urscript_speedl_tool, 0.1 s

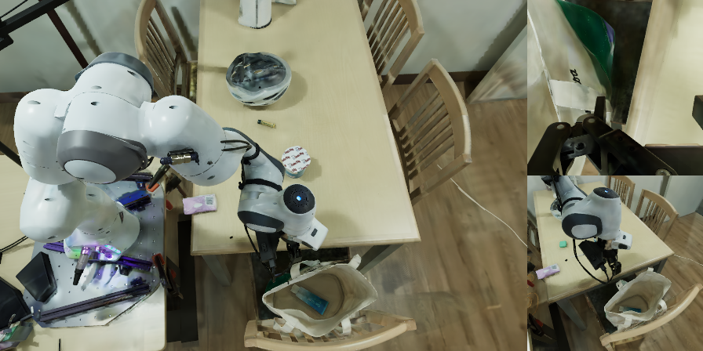R 74 1027 291, -1 100 0, -23 0 97, 80. Camera 1111, 0 89 45, 100 0 0

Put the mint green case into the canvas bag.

speedl(in_tool([0.045, 0.140, -0.003, -0.02, 0.03, 0.15]), a=5)
rq_move(23)
